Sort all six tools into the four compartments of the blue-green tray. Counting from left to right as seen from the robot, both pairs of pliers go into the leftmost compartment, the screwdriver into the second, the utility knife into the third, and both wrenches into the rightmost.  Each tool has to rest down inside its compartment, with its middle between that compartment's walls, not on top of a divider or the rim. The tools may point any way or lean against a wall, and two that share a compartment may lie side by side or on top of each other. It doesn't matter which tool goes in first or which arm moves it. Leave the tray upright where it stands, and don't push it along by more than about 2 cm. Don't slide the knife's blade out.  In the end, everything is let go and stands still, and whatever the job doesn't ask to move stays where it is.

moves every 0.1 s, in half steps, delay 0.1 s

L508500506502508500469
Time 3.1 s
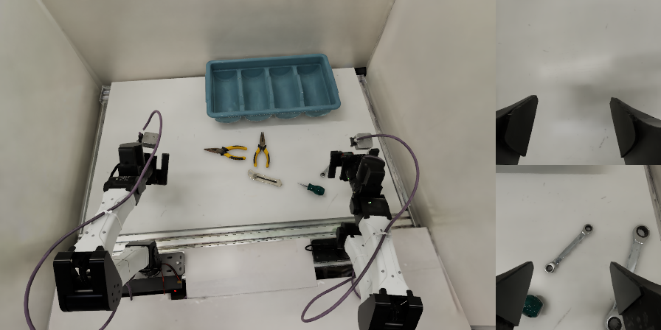C562 R581709368501541591600491503085 L417718362490572569598517497085

L513502511502514498469
L532504528506534496478
L549506545508554495500
L570506565515574491500
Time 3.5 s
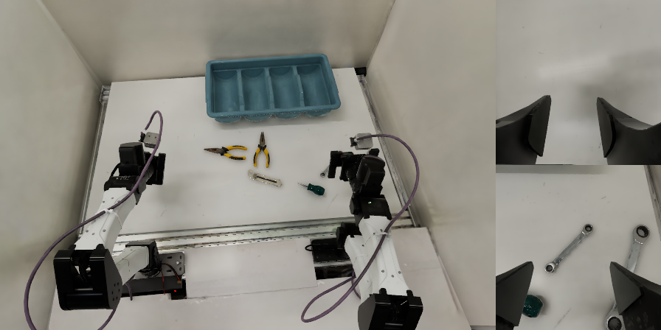C562 R581709368501541591600491503085 L419719363496572569598516490054

L581502577519588489500
L591494586523596485500
L596480594527602482500
L598464602529606478500
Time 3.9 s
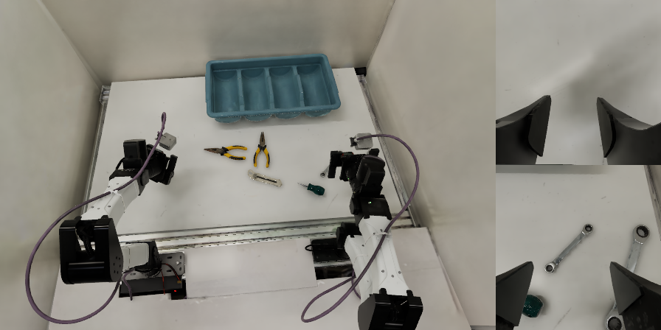C562 R581709368501541591600491503085 L430726370526573563589508455054

L598458602530606476500
L598464592526606474500
L598474572518604473500
L595482554510598475500
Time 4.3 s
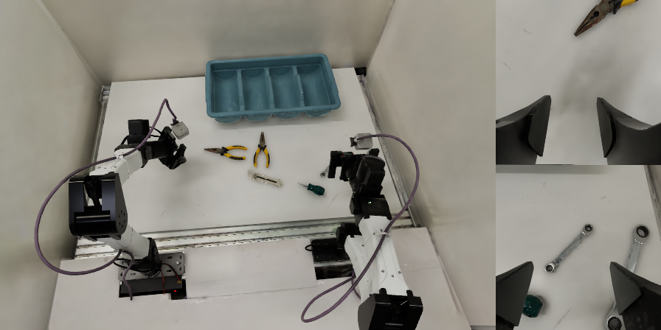C562 R581709368501541591600491503085 L441725386559565548560505420054

L592486538504594474500
L585486521500586476500
L580486509496578476500
L568486494491568477500
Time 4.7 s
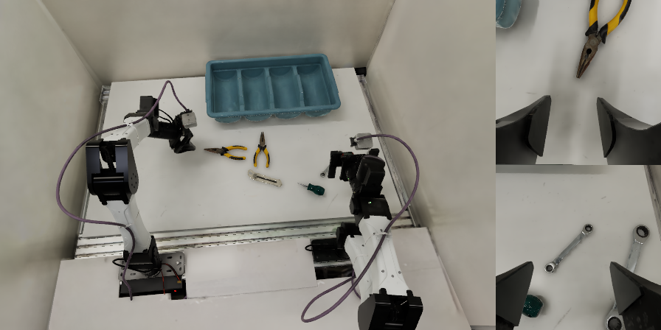C562 R581709368501541591600491503085 L452726399578559521524504403054

L559484488489560479500
L549482479487548481500
L540480472487536481500
L530478466487524483500
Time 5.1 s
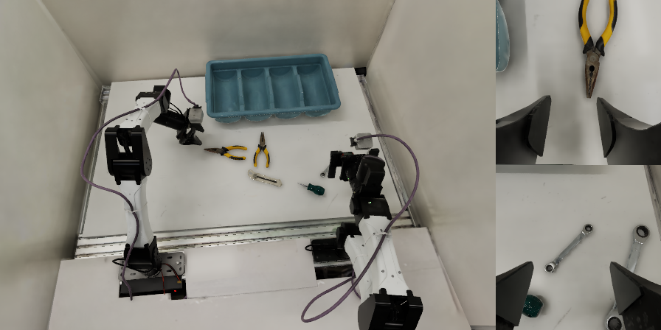C562 R581709368501541591600491503085 L458728404583556499496503400054

L522476467489514485500
L518474475491506485500
L517476481493504488500
L517476487495502488500
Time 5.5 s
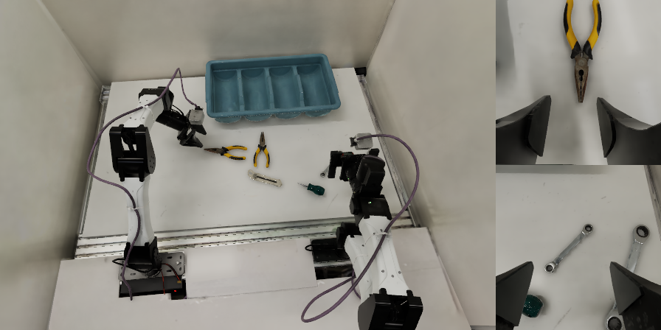C562 R581709368501541591600491503085 L459728401583555491489500401054

L517476489495502488500
L514480493497502490500
L510484495497500492500
L506494496
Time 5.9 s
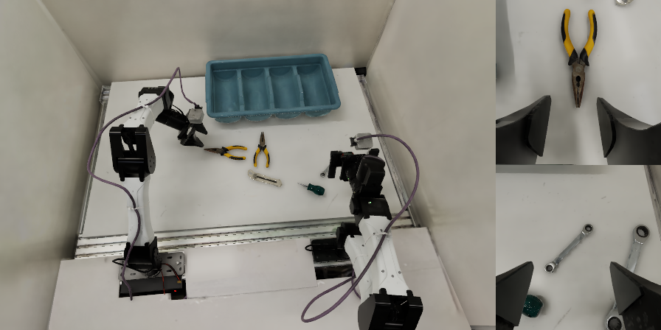C562 R581709368501541591600491503085 L461725400585552490488500401054

L502502496
L500506500
L498506500
L498506500
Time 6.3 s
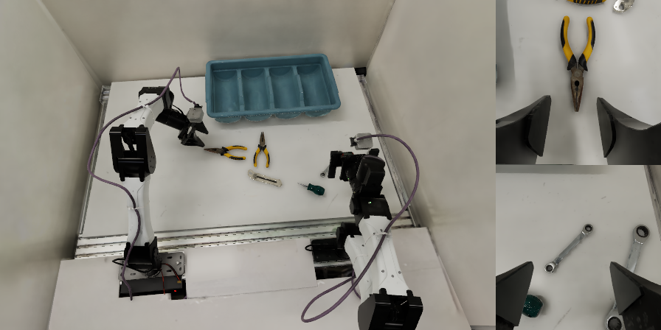C562 R581709368501541591600491503085 L462724399586550489489499401054

hold
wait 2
L520518495
L541536491502502502500
L555550487
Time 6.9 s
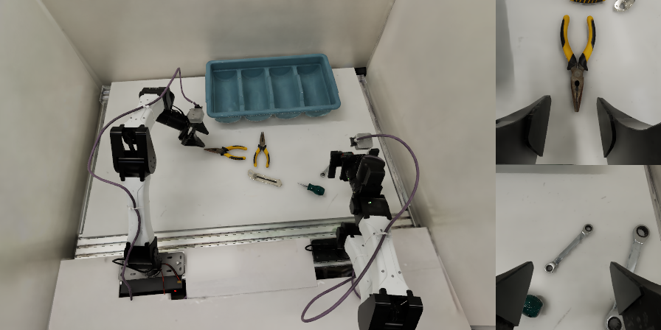C562 R581709368501541591600491503085 L463726399586550489488497401054

L555542493506502500500
L540522508510498501500
L519514517512496499500
L507508520512496499500
